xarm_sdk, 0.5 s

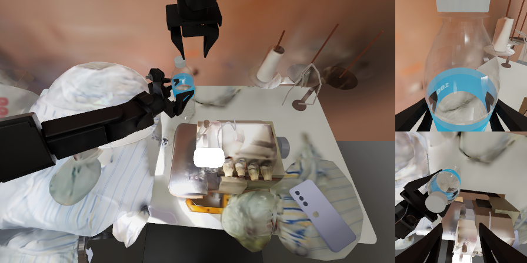R 578 33 310, 2 0 -100, 12 -99 1, 47. L 599 69 175, 69 -71 -11, -72 -70 0, 64. Base. Camera 215 25 577, 49 0 -87, 0 -100 0
right.set_servo_cartesian([578.0, 33.1, 310.1, 179.6, -1.0, 6.9])
right.set_gripper_position(399)
left.set_servo_cartesian([598.5, 68.6, 174.7, -179.8, -83.9, -46.1])
left.set_gripper_position(542)
base.move(0.0, 0.0, 0.0)

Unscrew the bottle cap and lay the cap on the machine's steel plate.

right.set_servo_cartesian([584.1, 57.3, 303.0, 179.4, -0.6, 4.7])
right.set_gripper_position(411)
left.set_servo_cartesian([587.5, 73.9, 148.4, -181.9, -82.0, -44.5])
left.set_gripper_position(200)
